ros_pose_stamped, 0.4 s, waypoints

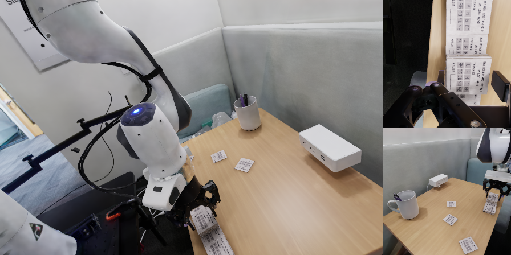R 346 -19 43, 0 0 -100, 100 1 0, 63. Camera 379 -370 503, 11 87 -49, 87 -32 -37
pose: {position: {x: 0.3460, y: -0.0191, z: 0.0429}, orientation: {x: 0.705, y: 0.709, z: -0.001, w: 0.002}}
gripper: {position: 0.0627}

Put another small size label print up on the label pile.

pose: {position: {x: 0.3618, y: 0.1228, z: 0.0576}, orientation: {x: 0.552, y: 0.834, z: 0.000, w: -0.001}}
gripper: {position: 0.0767}
